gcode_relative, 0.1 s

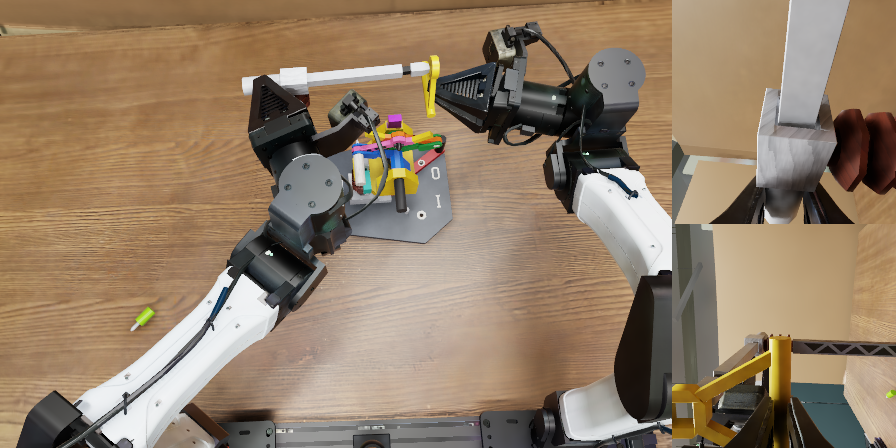R 402 -85 310, 23 97 3, 3 2 -100, 9. L 387 114 349, 94 34 1, 4 -10 -99, 20. Camera 34 27 900, 33 2 -94, -4 -100 -4

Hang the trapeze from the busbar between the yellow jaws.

T1 G91 G1 X0.0 Y0.0 Z0.0 A0.0 B0.0 C0.0 S0.0
T2 G91 G1 X0.0 Y0.0 Z0.0 A0.0 B0.0 C0.0 S10.4
